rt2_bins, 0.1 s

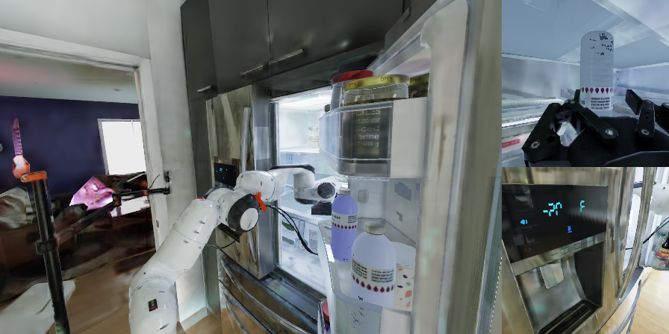R 902 81 312, 75 57 -34, -61 80 -1, 76. Camera -75 -583 661, 59 79 -15, 80 -60 -4

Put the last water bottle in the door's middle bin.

0 131 130 128 127 128 129 35
